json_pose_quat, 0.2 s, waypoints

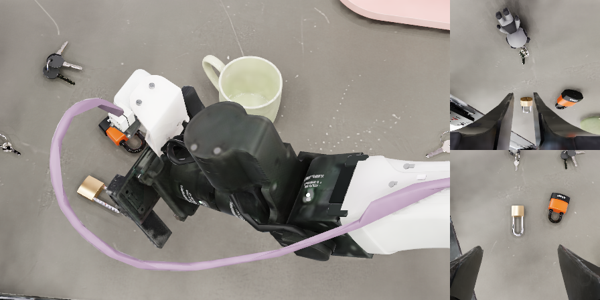R 162 109 153, 39 82 -41, 90 -43 0, 91. L 261 357 95, 2 3 -100, 90 -43 1, 24. Camera -114 -10 728, 48 5 -88, 8 -100 -1
{"right": {"position": [0.162, 0.109, 0.153], "rotation": [0.291, -0.709, -0.448, -0.460], "gripper": 0.091}, "left": {"position": [0.261, 0.357, 0.095], "rotation": [0.006, -0.846, -0.534, -0.015], "gripper": 0.024}}

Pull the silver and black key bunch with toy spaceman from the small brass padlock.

{"right": {"position": [0.159, 0.108, 0.142], "rotation": [0.283, -0.717, -0.453, -0.447]}, "left": {"position": [0.221, 0.345, 0.146], "rotation": [0.001, -0.846, -0.533, 0.003], "gripper": 0.057}}
